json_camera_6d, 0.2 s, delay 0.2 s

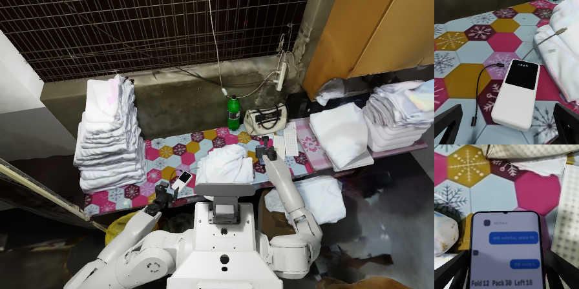R 299 41 1529, -2 -13 99, 100 -6 1, 72. L -277 253 1402, 29 -48 83, 95 26 -18, 89. Camera 1425, -1 -55 -84
{"right": {"position": [0.299, 0.041, 1.529], "rotation": [-0.058, -0.990, -0.131, 0.998, -0.060, 0.013], "gripper": 0.072}, "left": {"position": [-0.277, 0.253, 1.402], "rotation": [0.127, -0.838, -0.531, 0.950, 0.257, -0.179], "gripper": 0.089}}

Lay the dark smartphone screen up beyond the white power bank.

{"right": {"position": [0.218, 0.006, 1.487], "rotation": [-0.109, -0.979, -0.173, 0.990, -0.122, 0.068], "gripper": 0.060}, "left": {"position": [-0.277, 0.253, 1.402], "rotation": [0.127, -0.838, -0.531, 0.950, 0.257, -0.179], "gripper": 0.090}}
